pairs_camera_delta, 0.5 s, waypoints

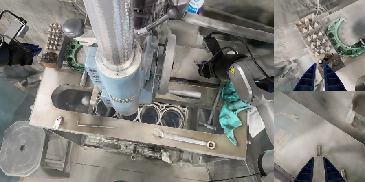R 256 -103 924, -24 -18 95, 89 -43 14, 16. L -364 -153 853, 38 -24 89, 80 57 -18, 13. Camera 878, 0 -31 -95

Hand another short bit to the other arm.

R: position x=-6 y=-6 z=+18 rotation rx=+0.1 ry=+0.0 rz=-0.2 grip=-1 | L: position x=+0 y=+0 z=+0 rotation rx=-0.1 ry=+0.0 rz=+0.0 grip=-1
